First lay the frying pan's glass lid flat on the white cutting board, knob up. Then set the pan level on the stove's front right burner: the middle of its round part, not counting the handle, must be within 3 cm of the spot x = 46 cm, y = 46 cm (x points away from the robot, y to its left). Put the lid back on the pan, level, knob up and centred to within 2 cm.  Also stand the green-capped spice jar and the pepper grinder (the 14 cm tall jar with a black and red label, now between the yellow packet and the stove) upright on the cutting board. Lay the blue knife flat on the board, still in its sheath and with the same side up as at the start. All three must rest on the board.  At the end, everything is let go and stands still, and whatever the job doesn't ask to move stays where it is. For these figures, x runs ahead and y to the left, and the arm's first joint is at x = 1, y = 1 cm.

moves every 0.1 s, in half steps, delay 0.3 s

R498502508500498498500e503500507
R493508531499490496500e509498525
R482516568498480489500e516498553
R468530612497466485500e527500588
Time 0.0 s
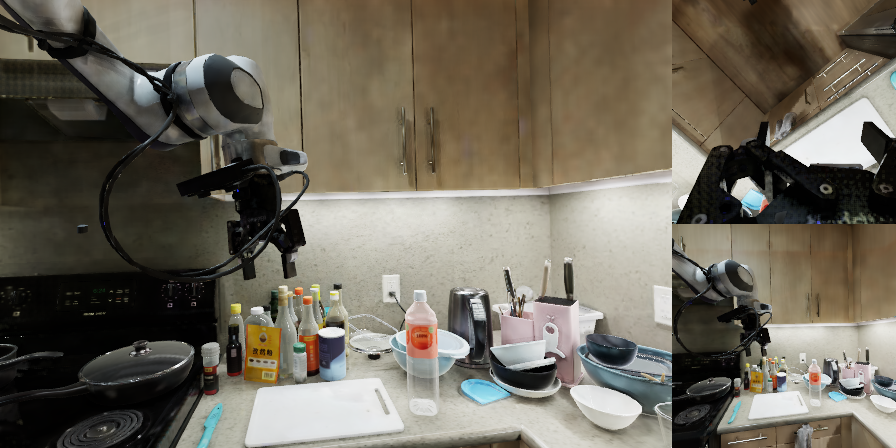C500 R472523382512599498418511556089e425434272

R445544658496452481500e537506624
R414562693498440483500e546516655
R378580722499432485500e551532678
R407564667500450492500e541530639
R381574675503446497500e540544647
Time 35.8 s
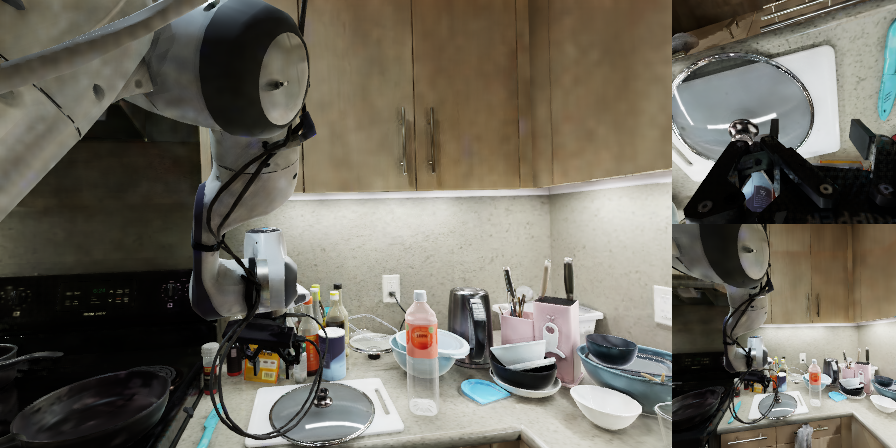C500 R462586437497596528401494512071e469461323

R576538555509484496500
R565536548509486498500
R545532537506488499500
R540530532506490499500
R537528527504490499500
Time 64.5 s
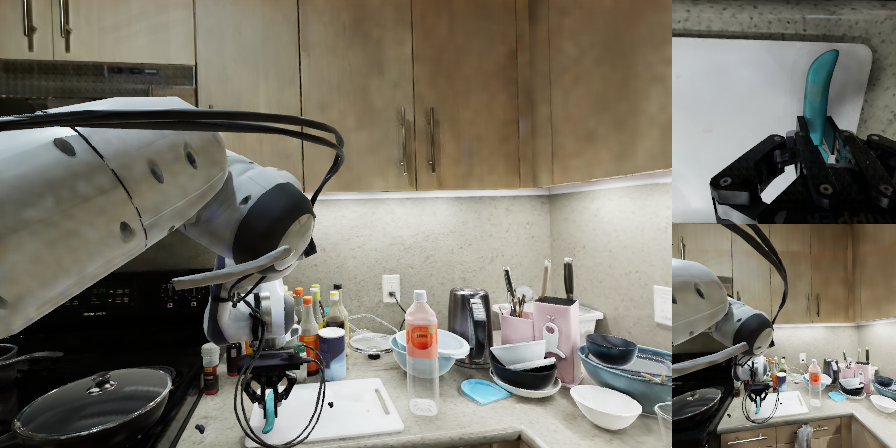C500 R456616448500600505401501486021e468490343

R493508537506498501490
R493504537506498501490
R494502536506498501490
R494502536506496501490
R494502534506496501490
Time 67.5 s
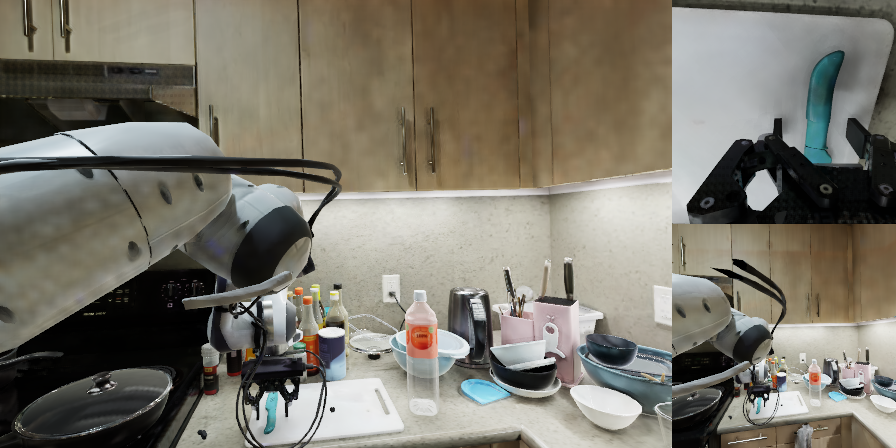C500 R456620453499600507401500485065e467496346

R500482500
R500480500
R500482500
R500482500
R500482500
R502482500
R503462497
R504446493
R506430493502500499500
R507420496504500499500
R512426509515502499500
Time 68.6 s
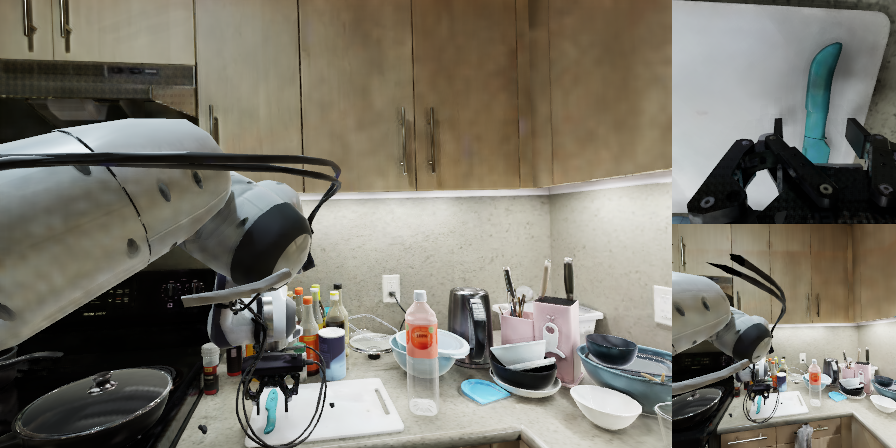C500 R456616455498600509401500485064e467494345

R516436526522504501500
R521452544532506503500
R520466554538508505500
R521474560540508503500
R524478563540508503500
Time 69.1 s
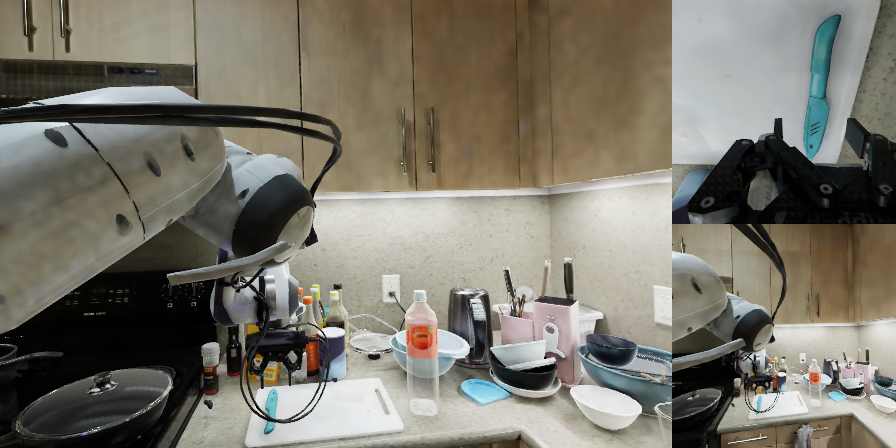C500 R458602461498598519401501486064e468488342

R523478567543508502500
R522480571542510504500
R520486571540510503500
R517490566536508504500
R514494563532506503500
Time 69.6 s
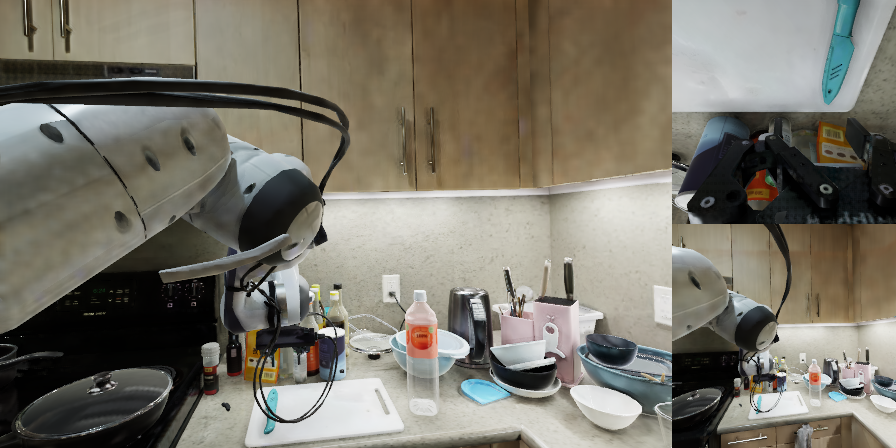C500 R463594473496590544401501489064e470488341

R507502549522506501500
R504506544518506500500
R503506540516504500500
R502504537516504500500
R502506533514504501500
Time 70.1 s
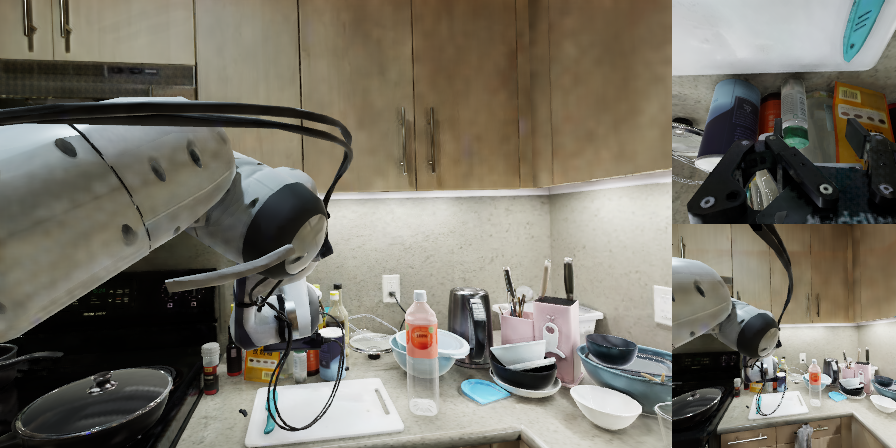C500 R467589482496579561400500493064e471492342

R503508531512504501500
R503508530512504501500
R503508530512504501500
R502510527512504501500
R499514522508502500500
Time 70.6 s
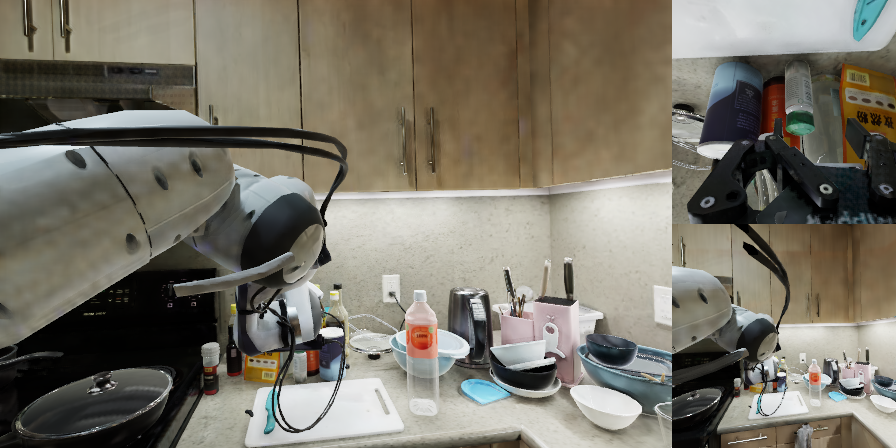C500 R468587487496574567400500494064e470495343

R496516516
R495516511
R496516509
R496516509
R496514507
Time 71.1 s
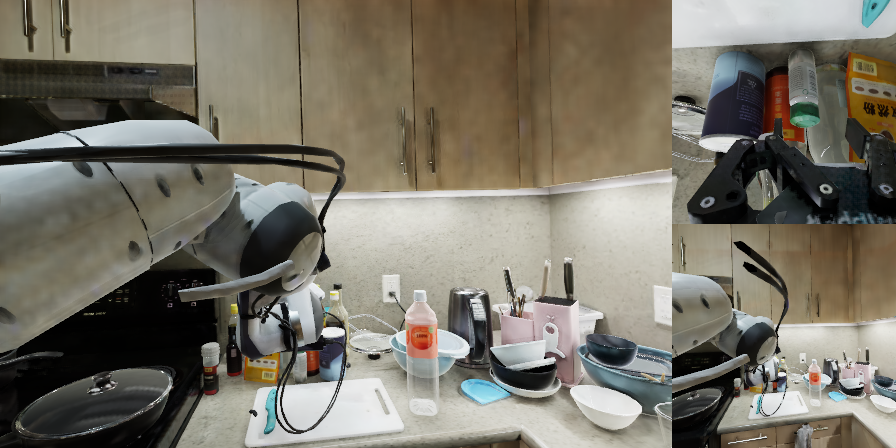C500 R469586489496571570400500495064e470497344

R499510506
R499504504
hold
hold
hold
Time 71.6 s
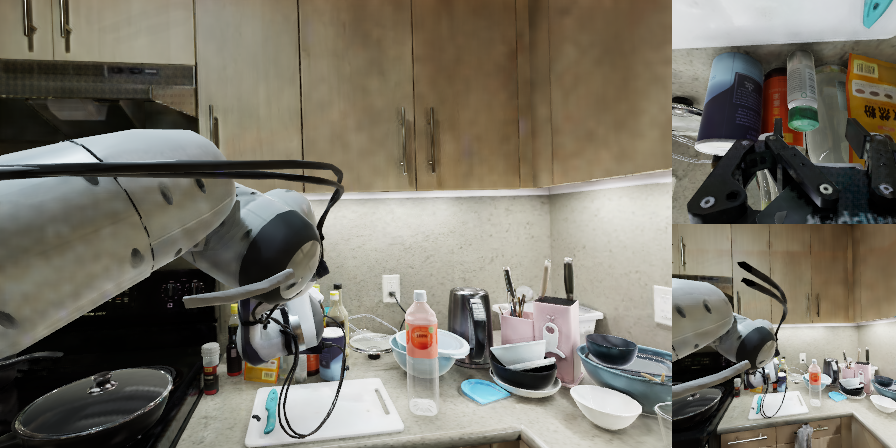C500 R468588490497570571400500495064e469499345

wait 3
R500516508
R500532518498502500500
R499548531496504499500
R498562543496504499500
R500550537
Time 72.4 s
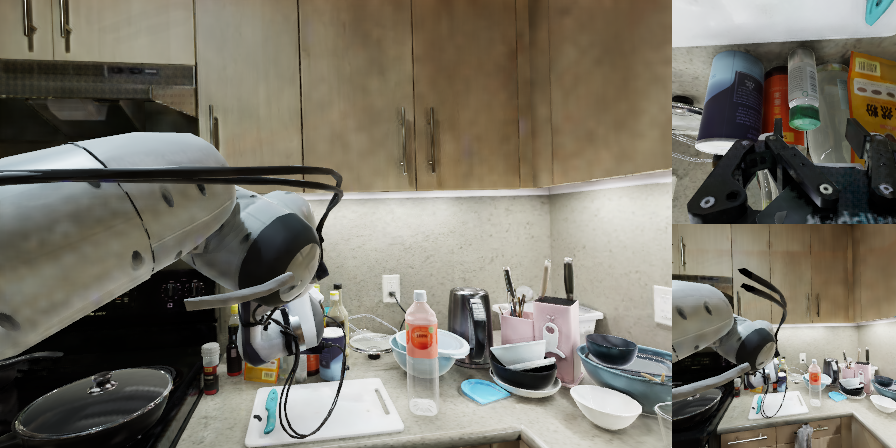C500 R468589491497570571400500496064e469501346

R503548540
R507542539
R509540539
R509530531
R508530529
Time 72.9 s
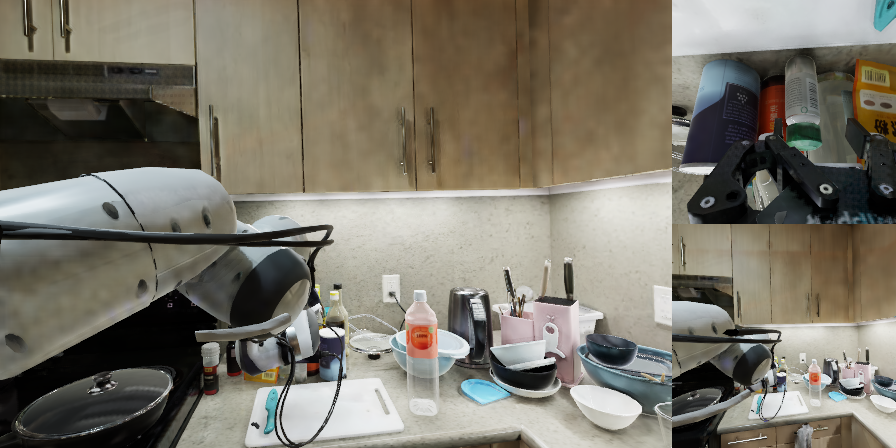C500 R467596496498570571400501497064e466510348

R509526525
R507526522
R507524522
R506524520
R506524518
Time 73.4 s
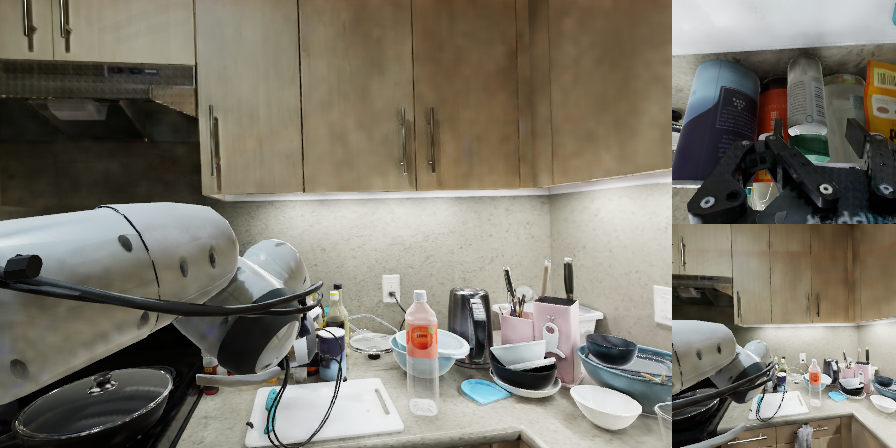C500 R467601500499570571400501497064e462520350

R507524516
R507520512
R509516506
R510514502
R510512500
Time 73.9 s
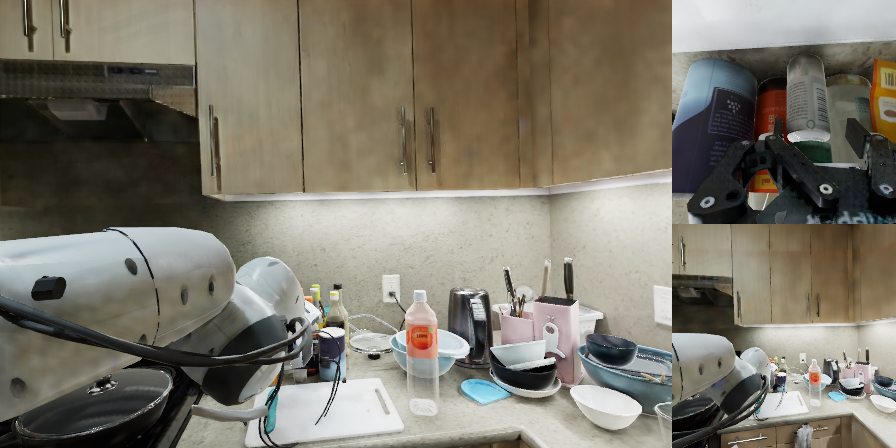C500 R467603504499570571400501497064e459527351

R508510500495500503500
R506510499495500503500
R504508499
R502506499
R500504500
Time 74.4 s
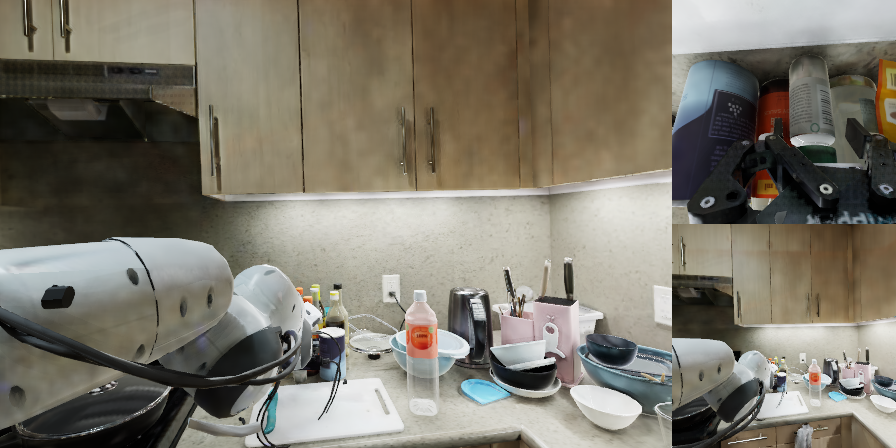C500 R467604504499570571400501498064e457530351

hold
hold
hold
hold
hold
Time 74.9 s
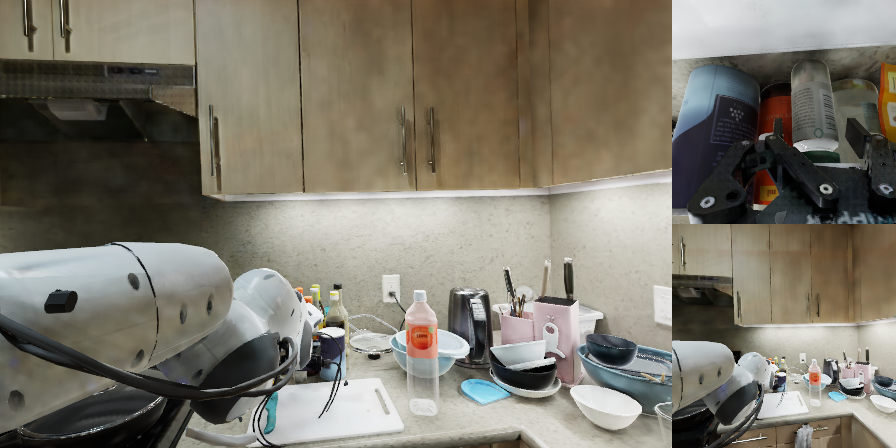C500 R468605504499571570400500498064e457531351

R500500498498500500460
R500498498498500500460
R500498498500500500460
R500498500500500500460
R500498500500500500460
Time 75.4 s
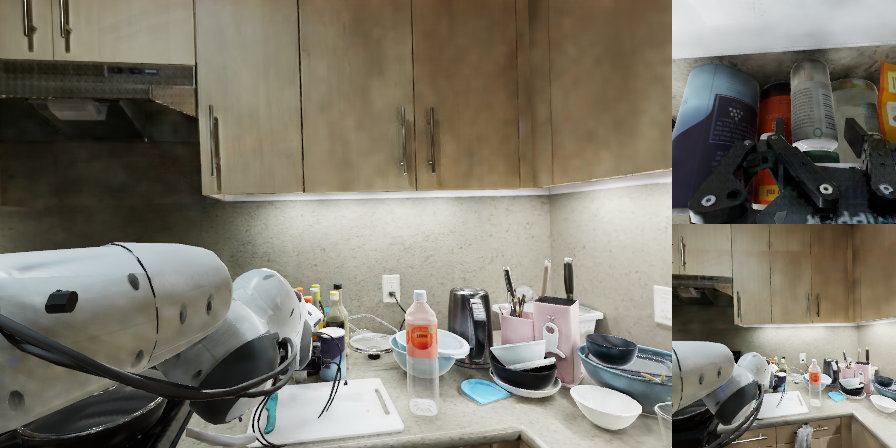C500 R468605504499571570400500498057e456531351

R500498500500500500463
R500498500500500500464
R500498500500500500464
R501484496
R502470492
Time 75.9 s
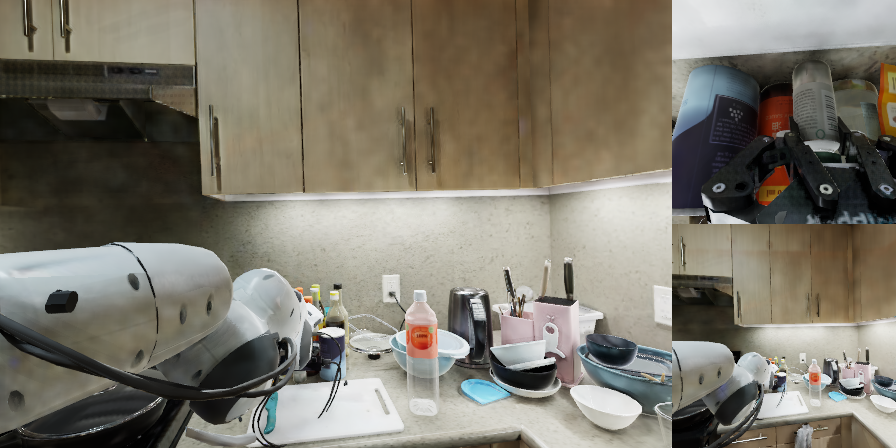C500 R468605504499571570400500498037e456530351

R501454488
R502442482e537402498
R505454481e533414498
R505472479
R503490478
R501500480
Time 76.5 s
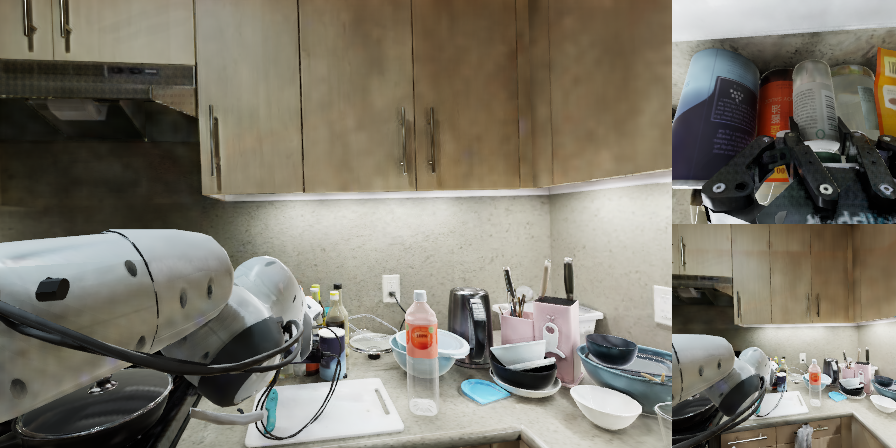C500 R468599505499571571400501497037e458526351

R500502484
R499500487
R496500489
R494502490
R491502494
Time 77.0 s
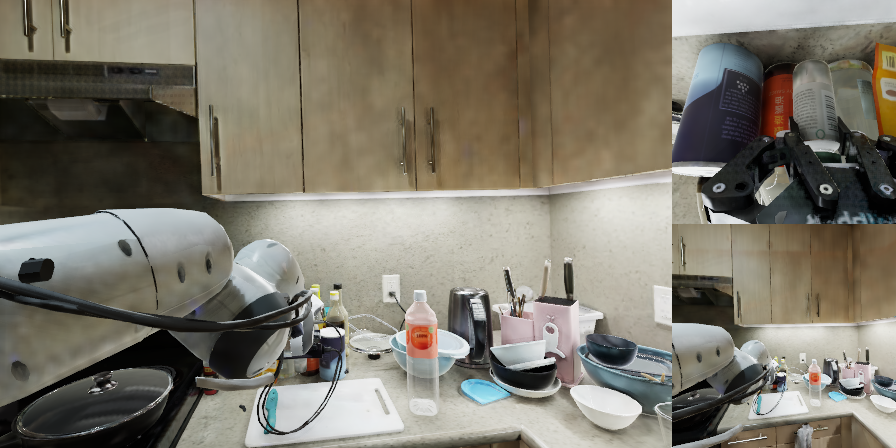C500 R469597504499571570400501498037e460520351

R493502496
R494502501
hold
hold
hold
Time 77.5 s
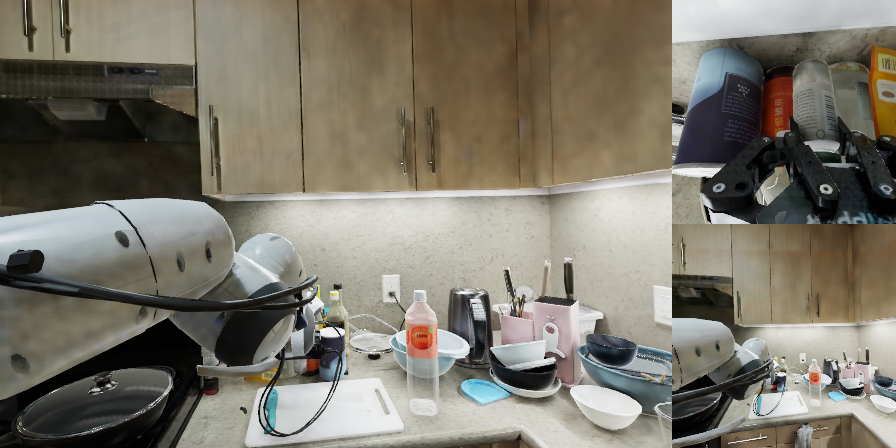C500 R468597502499571570400500498037e461518350

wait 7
R508500481
R517500461
R529502437
R538502418
R546498408
R551496405494500501490
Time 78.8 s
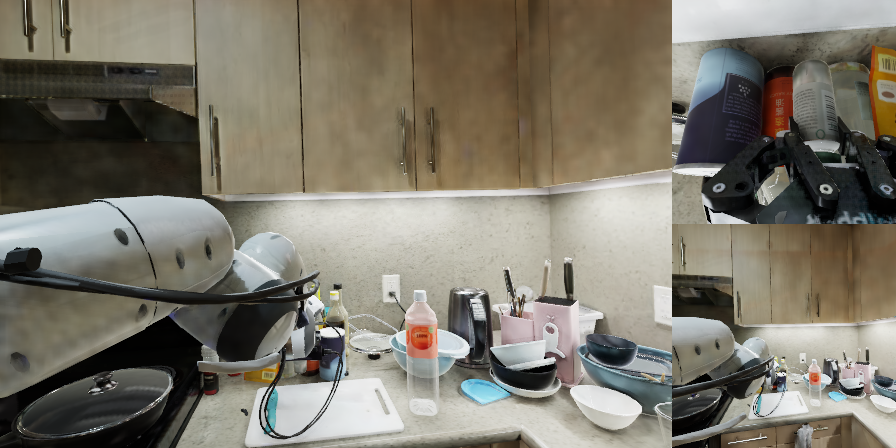C500 R469597501499570571400500498037e463516350

R554494410494500501490
R555494416494500501490
R557494425
R555494431
R533492448
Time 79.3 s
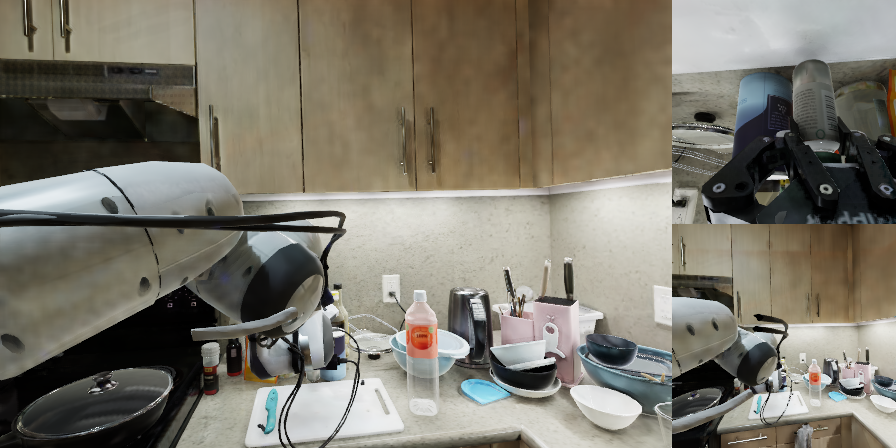C500 R481597490500570572400500500037e471508346

R525494456
R517494463498494500490
R516496467498494500490
R508494473499494498490
R501502478499492498490
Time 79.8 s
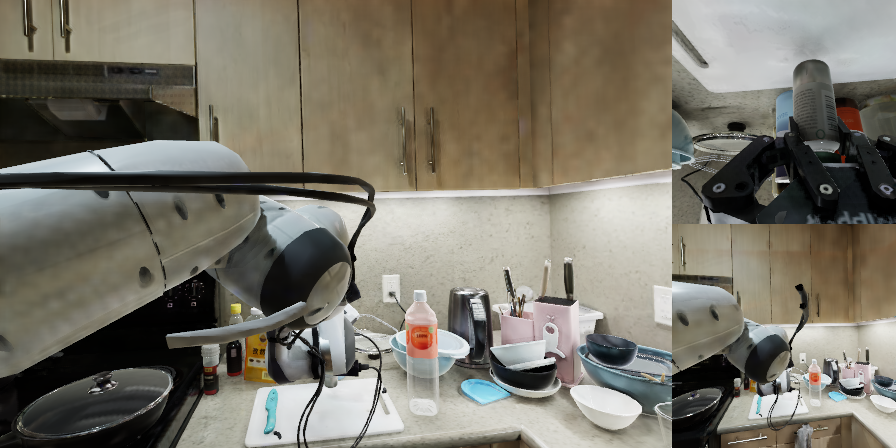C500 R493598481502571570400500503037e478504340

R494506482500492498490
R489510485500492500490
R489512487500492500490
R490516489502494500490
R492518492502494499490
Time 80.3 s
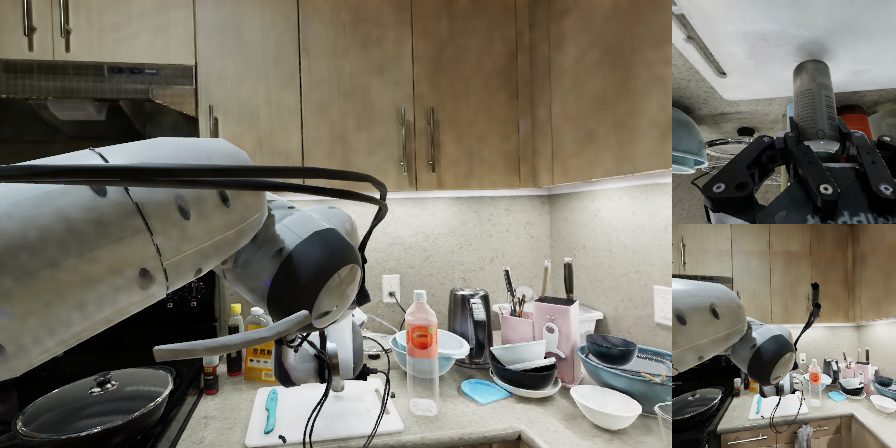C500 R497599478503572570400500504037e481504338

R493518494502494499490
R493514494502494499490
R495508497502494499490
R496502499503494497490
R496500501503494497490
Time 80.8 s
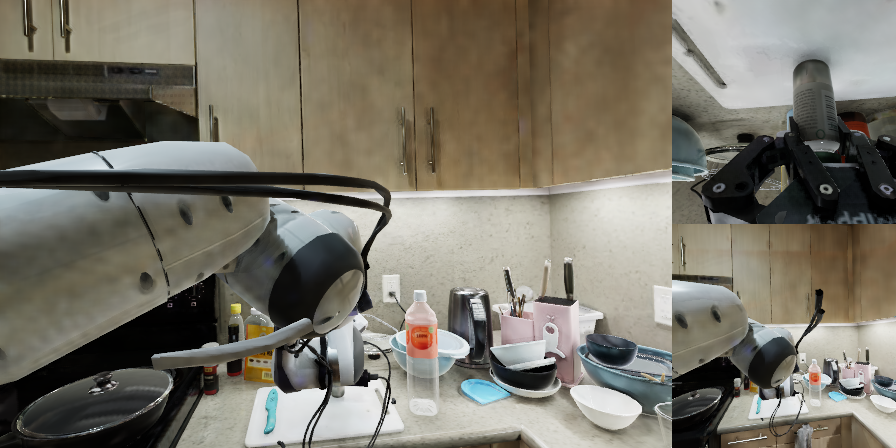C500 R497602477502572569400499503037e481505338

R496498501503494497490
R496500501503494497490
R496500501
hold
hold
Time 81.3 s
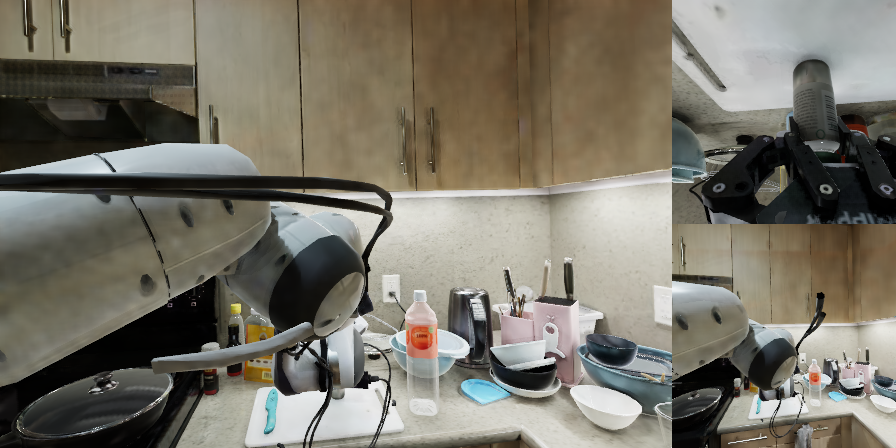C500 R497603476502572569400500503037e482505338

hold
hold
hold
hold
hold
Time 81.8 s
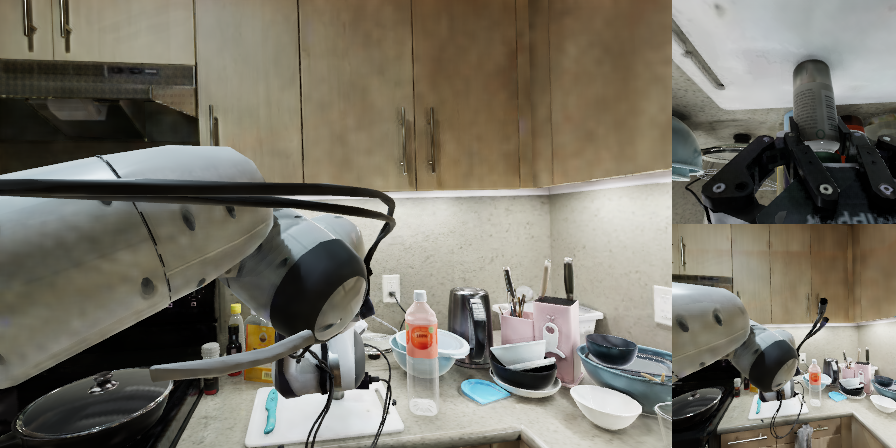C500 R497603476501571570400501501037e482506338

R502500500500500500536
R502500500500500500536
R502500500500500500536
R500502500500500500528
R500504500498500500519
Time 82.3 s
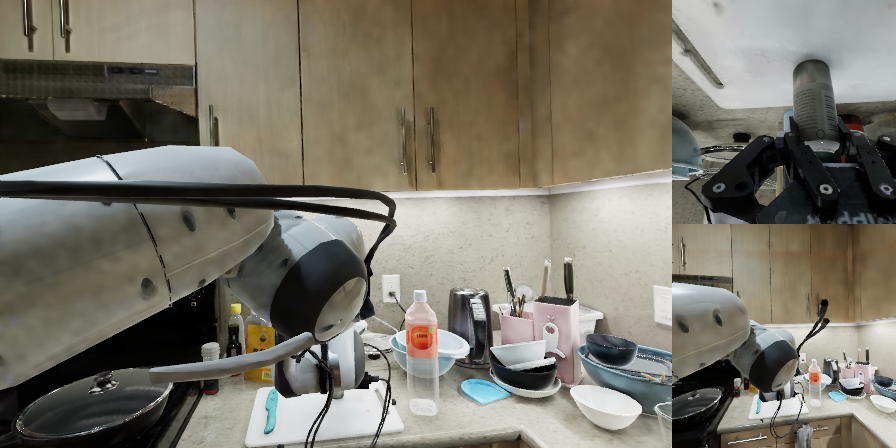C500 R497603476501571570400500501041e482506337

R498504500498500500510
R500484482
R500466463
R497446444
R493430424
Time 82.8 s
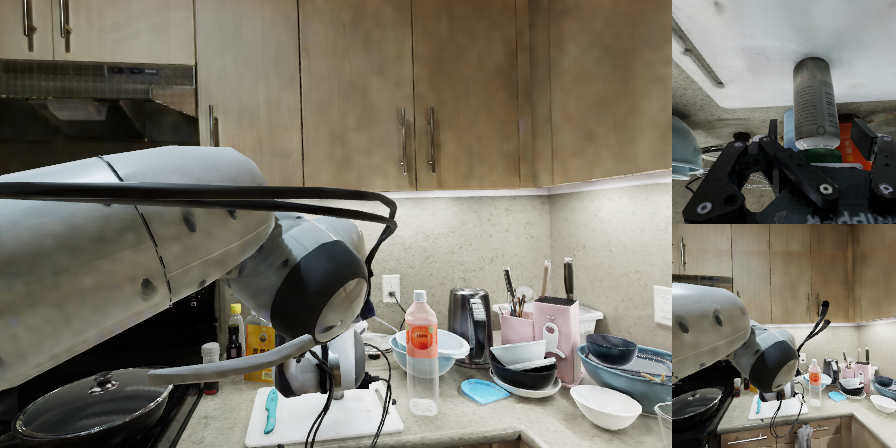C500 R497603476501571570400500501073e483505337

R477424414494500501500
R461424411491500502500
R438438424487498501500
R420450436487498501500
R410464454487496501500
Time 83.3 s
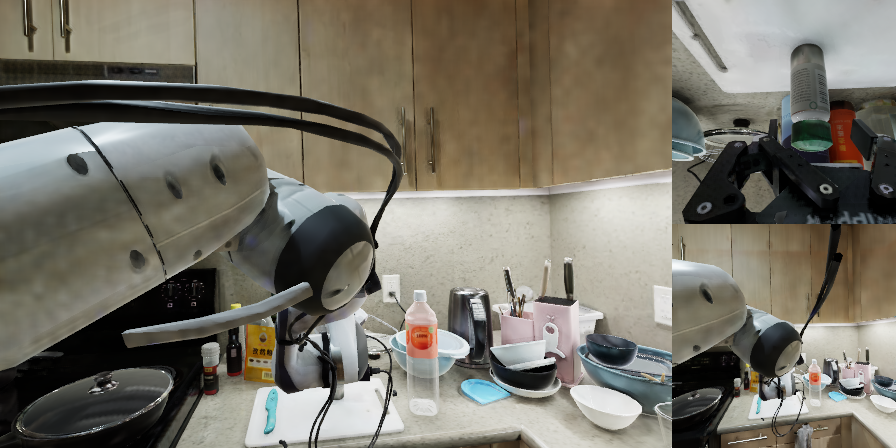C500 R496594472500569573400501498073e483497335

R405472467488496499500
R407478478490498500500
R411480483490498500500
R415480486490500500500
R418478489490500500500
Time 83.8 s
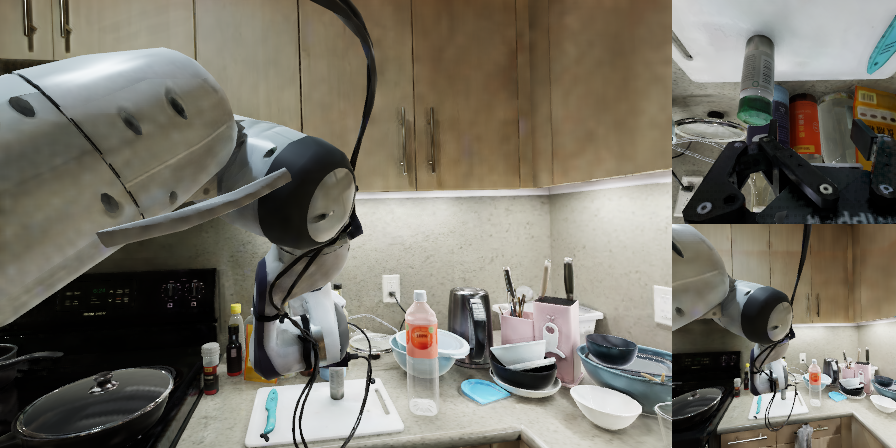C500 R480587468495571570400501492073e478484334

R422478490488500499500
R422480490488500499500
R422480490488500497500
R420482490488500499500
R420482490486502499500
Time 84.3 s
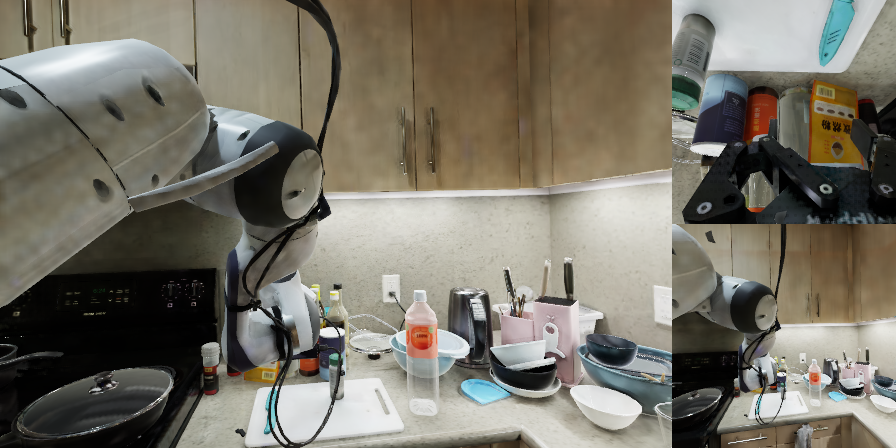C500 R461584470490572568401501485073e470480337

R422482490486502497500
R422482492486502497500
R421480494488502497500
R425482497488502497500
R426482501488502497500
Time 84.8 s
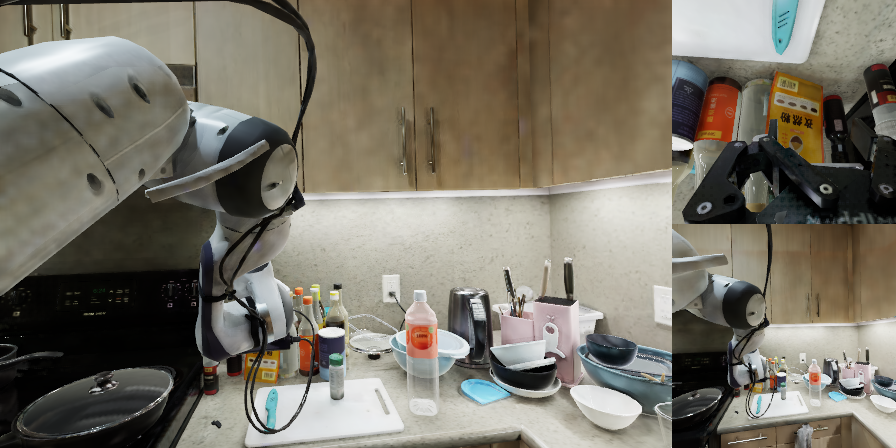C500 R443582473487574565402501479073e462478340

R425488503490502498500
R422490506490502498500
R450494503492504500500
R455500506492506498500
R463506508494508499500
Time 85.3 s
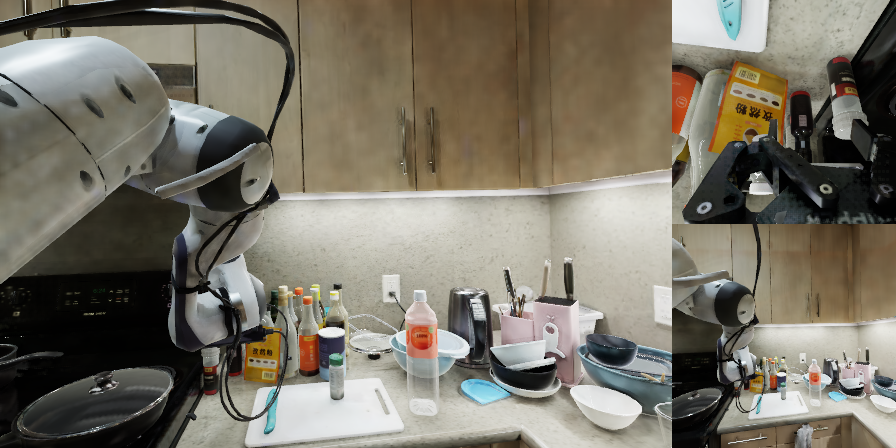C500 R425580474484577562403501474073e455476342

R463510508494508499500
R476510507494508499500
R482512508494508501500
R488512509494510501500
R490514508496510501500
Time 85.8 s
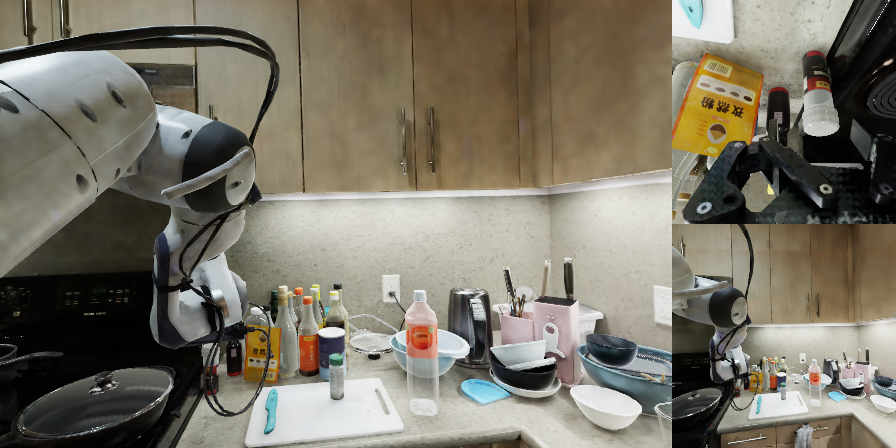C500 R413580475483578561404501472073e449477344

R490514508496510499500
R490512508496510499500
R490508508496508499500
R490508508496508499500
R494508509496510501500
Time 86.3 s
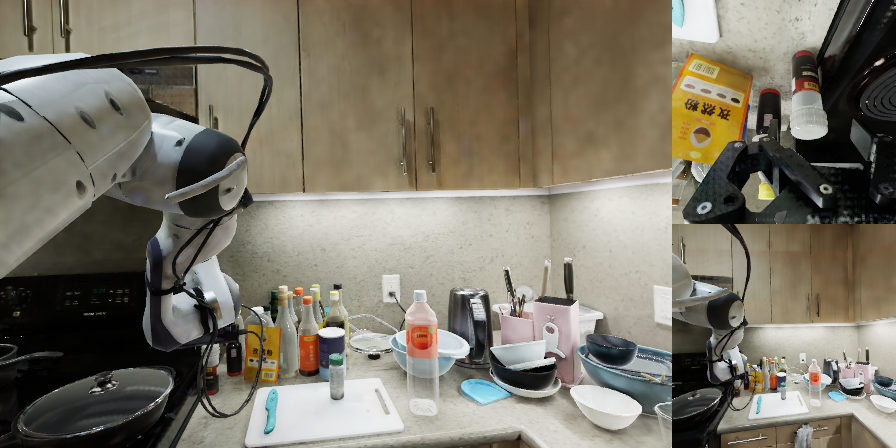C500 R409582476483578560404501472073e446478346

R501508506496510499500
R505506505496510499500
R507504504496510499500
R510502502496508499500
R510500502496508501500
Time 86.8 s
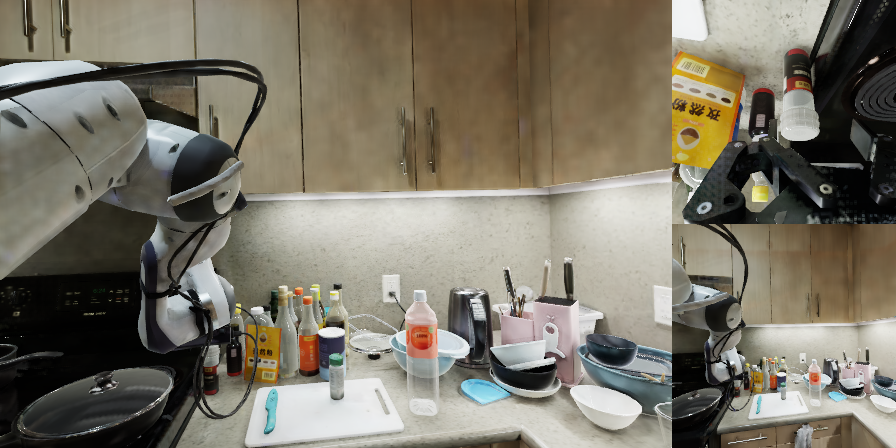C500 R406583477483578560404501472073e444479347

R508500502498508500500
R504500501
hold
R499496496
R501494496
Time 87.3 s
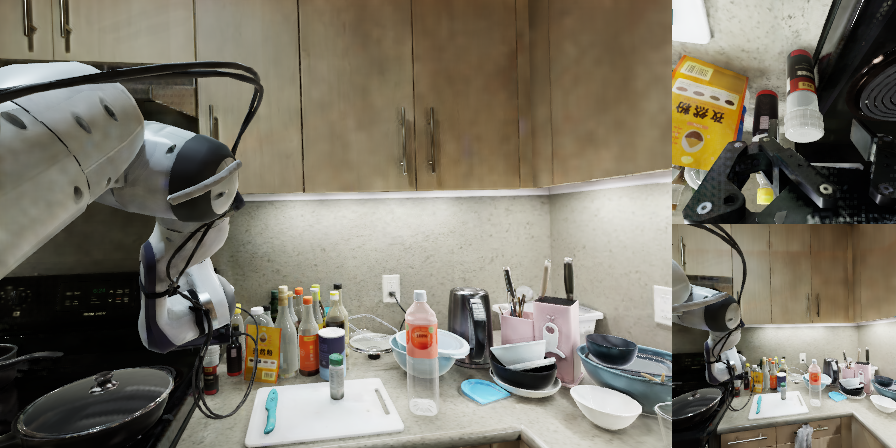C500 R407584478485579560403500475073e443479347

R505494495
R505494495
R503496495
R499500494
R499502494
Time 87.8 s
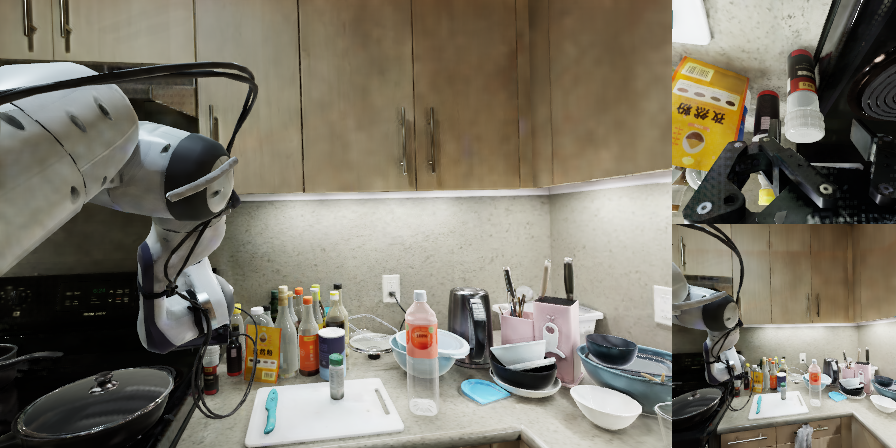C500 R407584478486579560403501476073e441479347

R500502492
R499502494
R499500494
R498514508
R495528519
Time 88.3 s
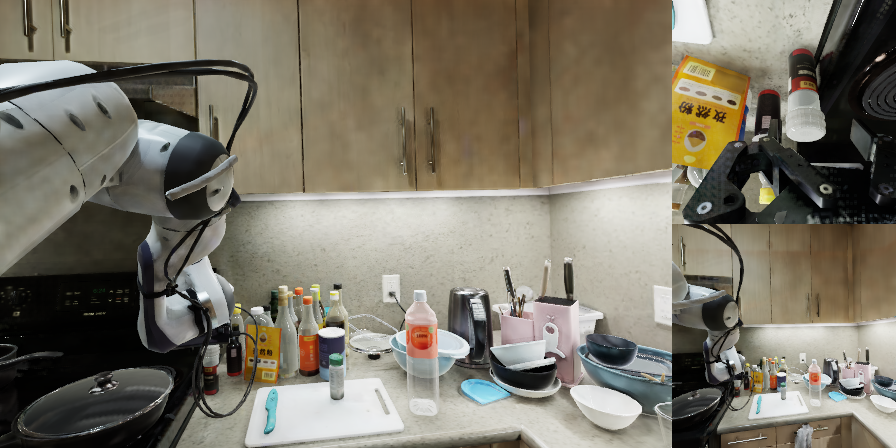C500 R407584478486579560403501476073e441479347

R492546533
R489562549
R486570558
R485568564
R488560561
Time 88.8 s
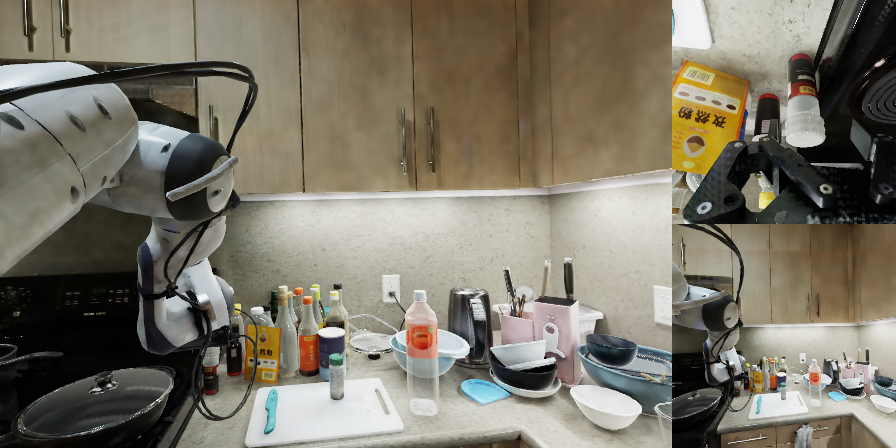C500 R407586477486580559403501476073e441480348

R492544553
R493536548
R494532544
R495530540
R493530537
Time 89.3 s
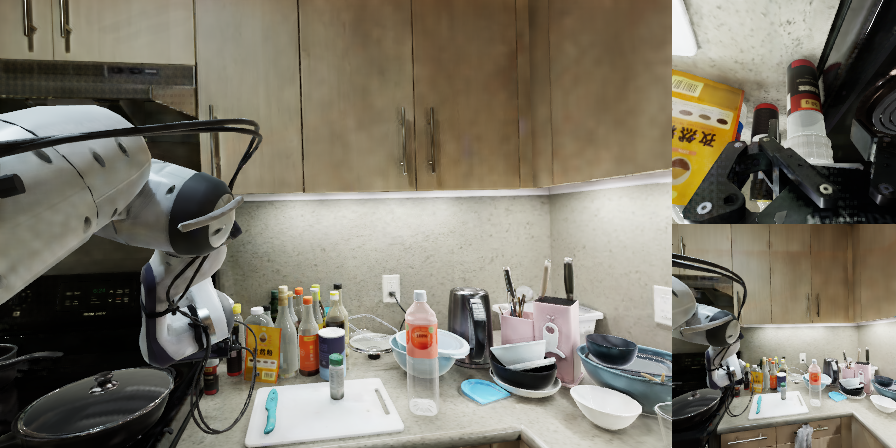C500 R405595483486580559403500477073e440490352

R491530537
R492530535
R492530535
R493526529
R496522526
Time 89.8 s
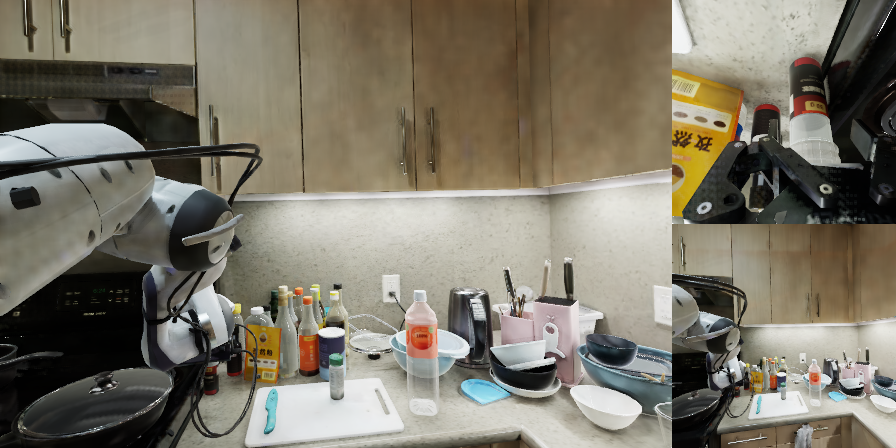C500 R405598486487580559403500477073e439495353

R496518524
R497516522
R497514520
R495514519
R498512518
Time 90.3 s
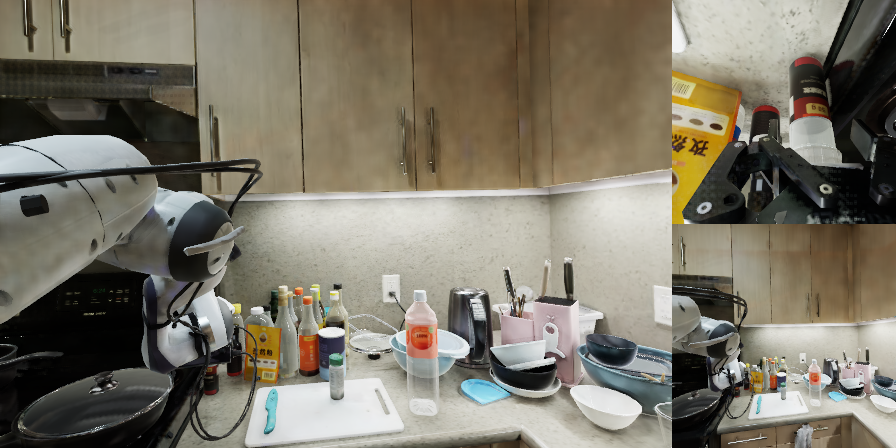C500 R404599487487579559403500477073e439498354

R500506516
R503500513
R503496507
R501494502
R500494498
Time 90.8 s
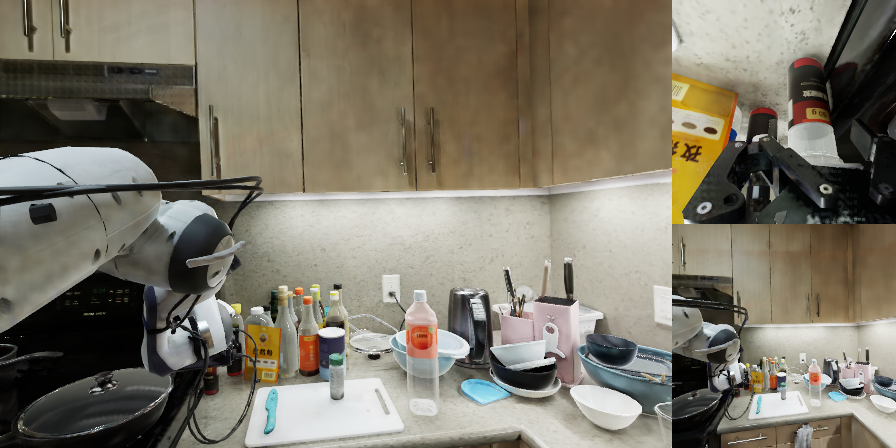C500 R403602489486579559403501476073e439501355

R501496496
R501498496
R501498494
R501498496
R501498496
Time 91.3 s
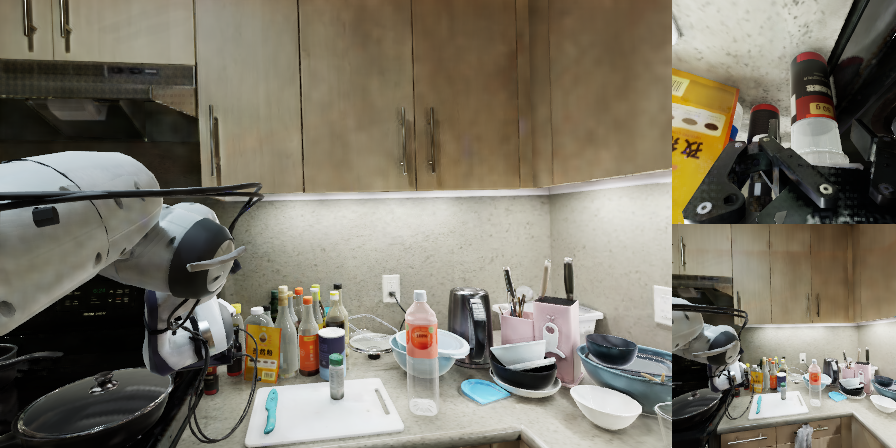C500 R404601490486579560403501476073e439503355

R501498496
R501498496
R501498496
R501498496
R501498496498500500460
R501498496498500500460
R501498496498498500460
R501500496500498500460
R501500496500500502460
R501500496500500502460
R499500496500500500460
